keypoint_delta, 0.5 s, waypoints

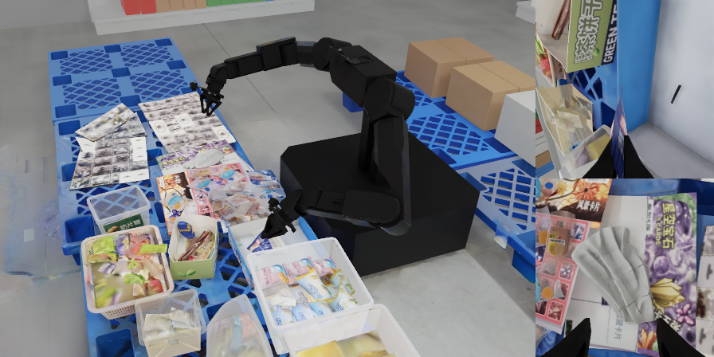R -257 1038 2011, -33 86 -39, -49 20 85, 47. L -11 1144 1336, -71 65 -27, 61 76 23, 4. Camera 1270, 0 56 83, 100 0 0

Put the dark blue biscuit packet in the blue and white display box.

R500500500502499496498501504 L507573502502501501506509503
